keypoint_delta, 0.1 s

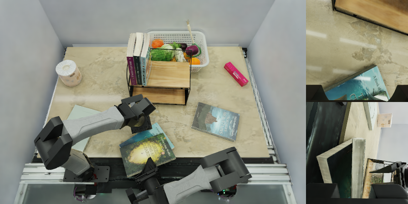R -10 888 202, -43 40 81, -16 -92 37, 12. L -38 881 341, 16 92 36, 96 -23 17, 41. Camera 959, 0 87 49, 100 0 0

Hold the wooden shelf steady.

R496491499497486506502508497 L451498536561465483577483524
